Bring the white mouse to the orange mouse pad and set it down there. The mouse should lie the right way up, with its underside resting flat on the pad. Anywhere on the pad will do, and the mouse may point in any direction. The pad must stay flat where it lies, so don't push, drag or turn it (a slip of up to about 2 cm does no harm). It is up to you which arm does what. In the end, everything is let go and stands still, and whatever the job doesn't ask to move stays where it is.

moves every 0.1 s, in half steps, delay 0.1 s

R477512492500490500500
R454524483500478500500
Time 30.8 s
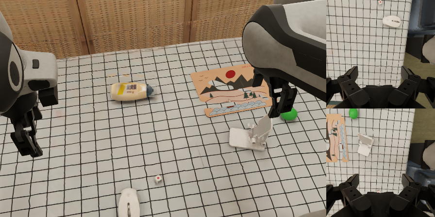C553 R555648365499600498522498403085e582562251 L434646342503600500522500402085e459562226

R432538473500468500500
R417550466500462502500
R423550467500464502500
R423552467500464502500
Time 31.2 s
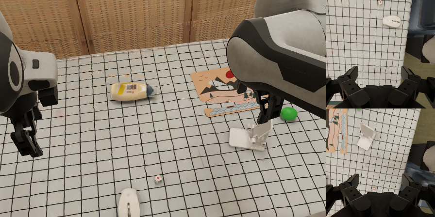C553 R545652362501600498538498407085e583562252 L434646342503600500522500402085e459562226

R423552467500462502500
R430548471499466504500
R426550470499464504500
R425552468499462504500
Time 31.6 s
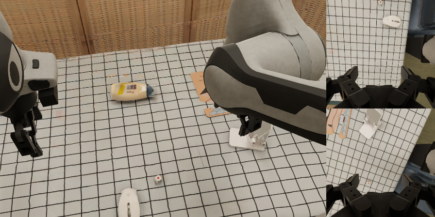C553 R534657358501600499553499415085e585561255 L434646342503600500522500402085e459562226

R430548471500466502500
R427550468500464502500
R423552467498462502500
R429548469498466502500
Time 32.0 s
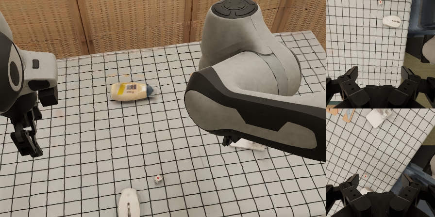C553 R525662354501600500566499425085e585559259 L434646342503600500522500402085e459562226

R427552468498464502500
R425554468498462502500
R430550471497466504500
R427552468497464504500
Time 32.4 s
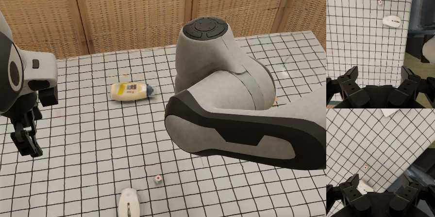C553 R513669349501600500580499440085e582557266 L434646342503600500522500402085e459562226

R422552469498464502500
R428548473498466502500
R424550472496464501500
R420554471496462501500
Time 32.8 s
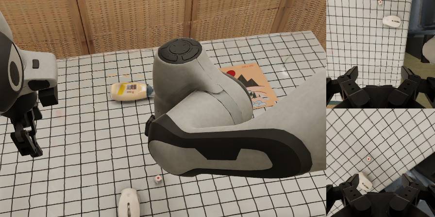C553 R503675345501600501589500455085e578555272 L434646342503600500522500402085e459562226

R425550474496466501500
R423556474496464501500
R422558473496462501500
R427556476496466499500
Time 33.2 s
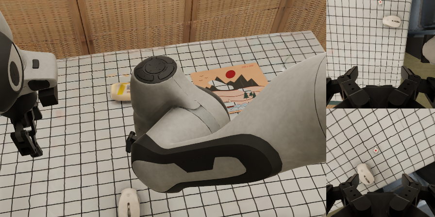C553 R493682341500600500596500471085e571554280 L434646342503600500522500402085e459562226

R427562476498464500500
R430562481498464498500
R436562482498464498500
R451548489498474500500
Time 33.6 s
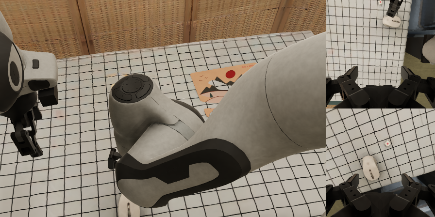C553 R483689337500600500599500487085e563555288 L434646342503600500522500402085e459562226

R459544492498478500500
R467540494500480500500
R470538495500480500500
R473536493500482500500
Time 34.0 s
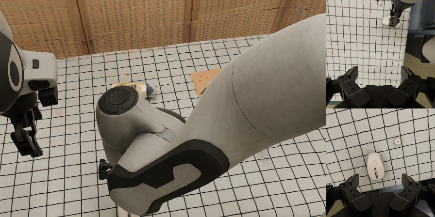C553 R479694336500600500600500496085e558556293 L434646342503600500522500402085e459562226

R477532494500484500500
R479528494500486500500
R481526494500486500500
R481524494500488500500
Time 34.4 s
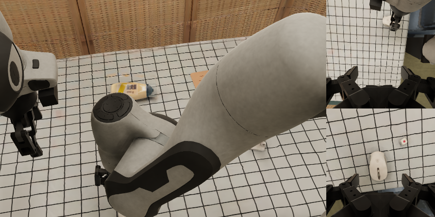C553 R477697335500600500600500502085e555557296 L434646342503600500522500402085e459562226

R481524494500488500500
R484520497500490500500
R488516498500492500500
R492514499500494500500
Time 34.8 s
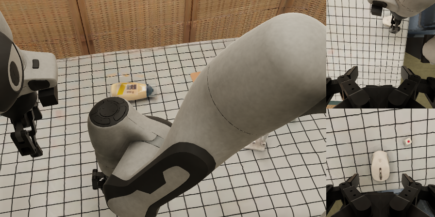C553 R475699334500600499600500505085e553557298 L434646342503600500522500402085e459562226

R492510499
R494510499
R494508499
R496506499
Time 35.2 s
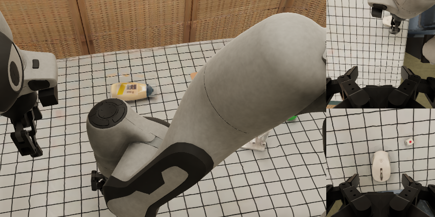C553 R474700334500600500600500507085e552558299 L434646342503600500522500402085e459562226

hold
hold
hold
hold
